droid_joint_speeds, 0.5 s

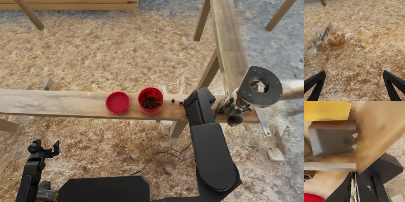R joints 85 122 -69 -59 -126 -60 74, 562 -522 15, -9 19 -98, -90 -44 0, 7. L joints -10 -9 2 99 1 1 -34, 508 277 -201, 82 10 -56, 2 -99 -14, 99. Torso joints 200. Base. Camera 323 -353 732, 41 1 -91, -4 -100 -3

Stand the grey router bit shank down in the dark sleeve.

[-0.02, 0.00, 0.00, 0.00, 0.00, -0.01, -0.01, 1.00, 0.00, 0.00, 0.00, 0.00, 0.00, 0.00, 0.00, 0.01, 0.000, 0.000, 0.000, 0.000]
